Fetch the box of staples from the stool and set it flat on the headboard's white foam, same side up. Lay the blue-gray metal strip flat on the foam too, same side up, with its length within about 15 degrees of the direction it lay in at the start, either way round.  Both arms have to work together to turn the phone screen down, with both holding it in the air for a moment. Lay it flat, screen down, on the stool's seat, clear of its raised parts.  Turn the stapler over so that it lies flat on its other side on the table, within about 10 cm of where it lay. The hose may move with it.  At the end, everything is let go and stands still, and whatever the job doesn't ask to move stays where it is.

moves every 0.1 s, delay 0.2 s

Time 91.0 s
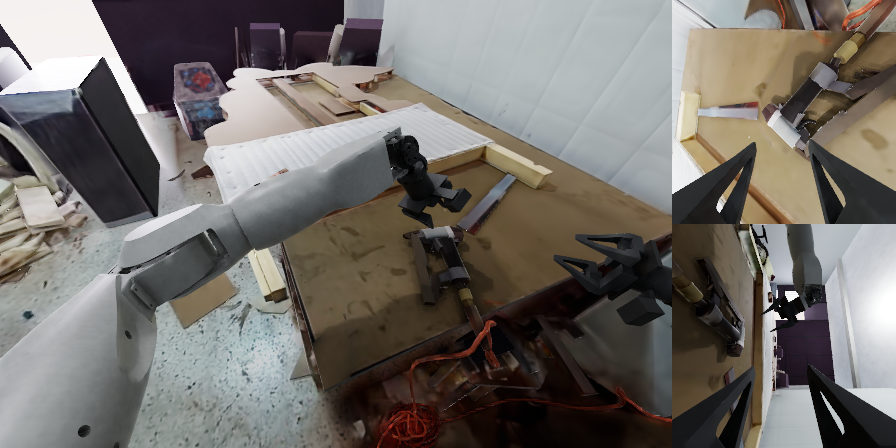C545 R605595325416499555500400499061e670550198 L558608362562579503442548435061e434587305 E500544

L473496523491474488500
L473496523492473489500
L472498523492473489500
L472500523491473490500
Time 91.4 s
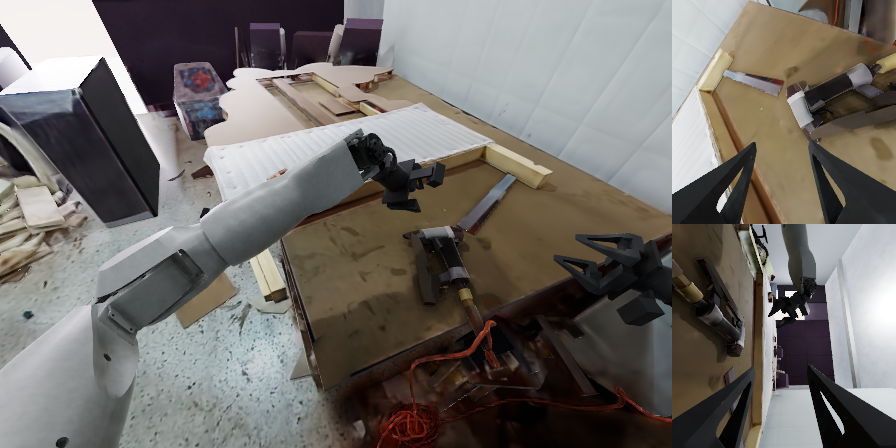C545 R605595325416499555500400499061e670550198 L548603372571567520480547414061e425595299 E500544

L471502525491473491500
L471503526491473493500
L471503526491473493500
L473504526491473493500
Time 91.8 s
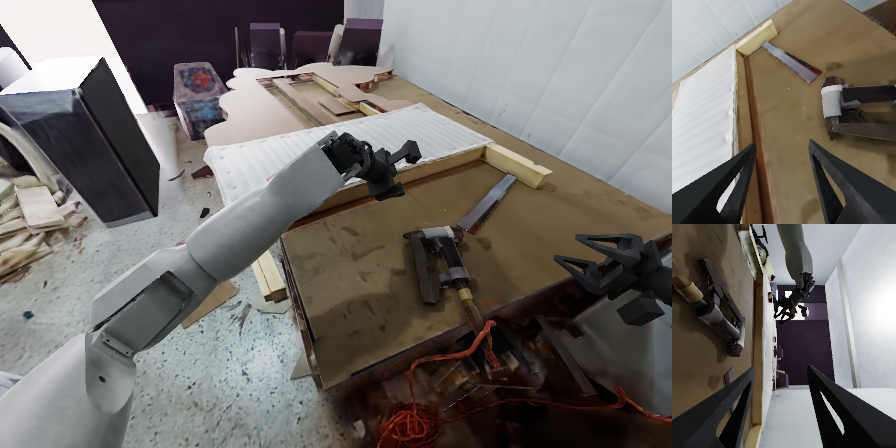C545 R605595325416499555500400499061e670550198 L536600384567561542522537410061e423604294 E500544

L473507527490473493500
L473511527489473494500
L459510536488469496500e462441520
L436500555488459496500e469439522
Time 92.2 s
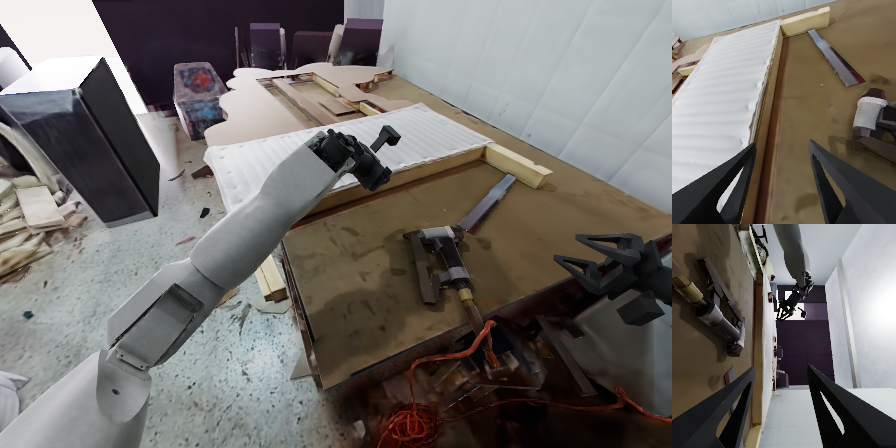C545 R605595325416499555500400499061e670550198 L528601393557560555553524419061e426608292 E500544

L425501563485453496500e482447521
L423511564482451497500e497457521
L422519564479449497500e513468521
L426523560479452498500e523475520
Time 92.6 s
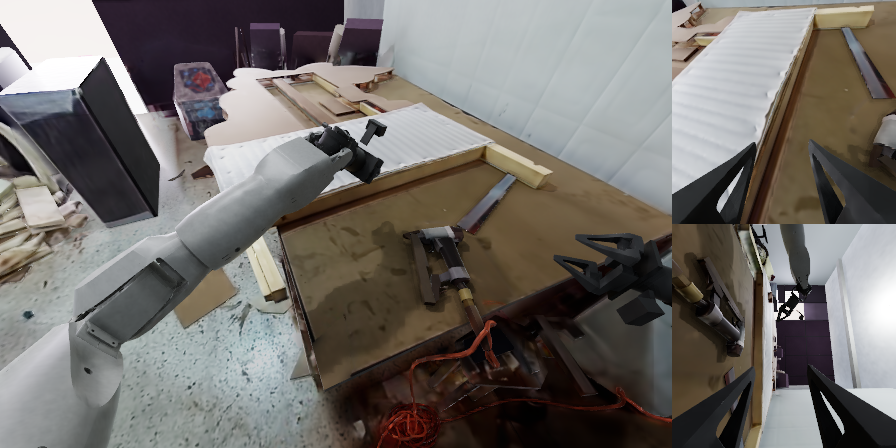C545 R605595325416499555500400499061e670550198 L518600404544563564575514435061e420596297 E500544

L433521554480457498500e530478521
L451516540484467498500e526479518
L470508527490479498500e519481514
L492500512497493499500
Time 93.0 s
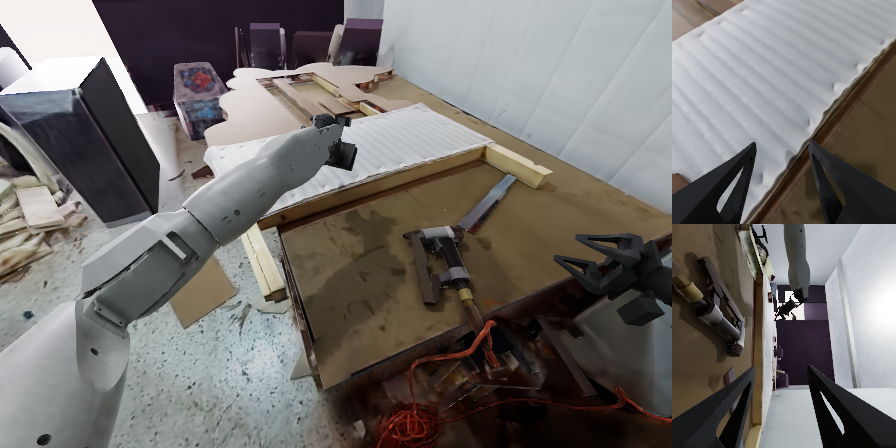C545 R605595325416499555500400499061e670550198 L498607421516575564597502474062e424589301 E500544

L502498502
L503502499
L501504499
L501504499
